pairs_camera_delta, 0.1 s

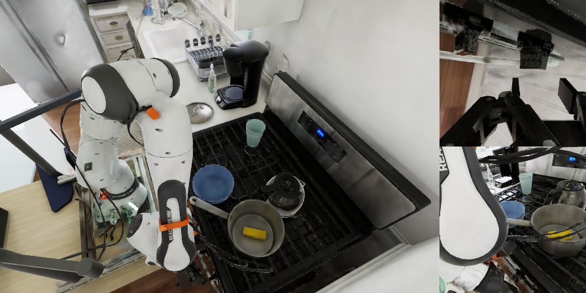R -69 462 765, 50 71 50, 51 22 -83, 48. Camera 867, 0 -62 -78

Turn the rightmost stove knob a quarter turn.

position x=+0 y=+2 z=+1 rotation rx=-0.2 ry=-0.2 rz=-0.1 grip=+1
